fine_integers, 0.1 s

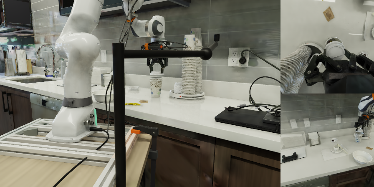R 573 -265 160, 0 1 -100, 42 91 1, 74. Camera -797 -399 283, 97 17 -19, 18 -98 0
57323,-26518,16029,-6728,-30654,-143,7388

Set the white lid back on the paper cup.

56733,-26234,15583,-6718,-30656,-132,3971
